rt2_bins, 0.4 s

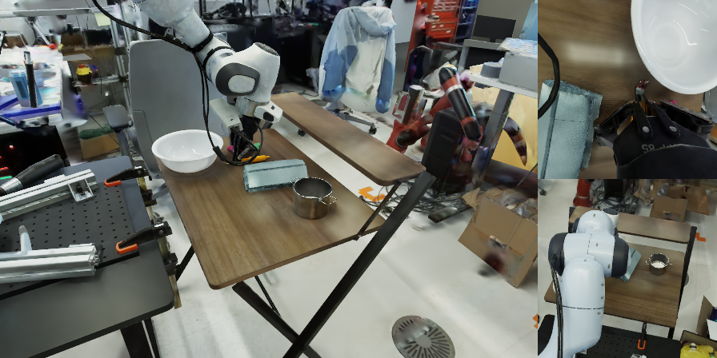R 622 171 19, -23 18 -96, -8 98 20, 11. Camera 324 -695 520, 36 77 -53, 90 -43 0

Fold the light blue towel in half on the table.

0 124 120 127 128 128 135 255
